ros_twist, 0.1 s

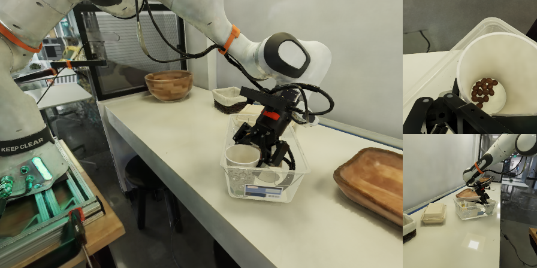R 394 -424 81, -65 13 -75, 20 98 0, 83. Camera 28 -699 410, 57 68 -46, 75 -66 -5

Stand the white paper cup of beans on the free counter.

twist: {linear: {x: -0.015, y: 0.004, z: 0.046}, angular: {x: 0.00, y: 0.00, z: 0.00}}
gripper: {position: 0.082}
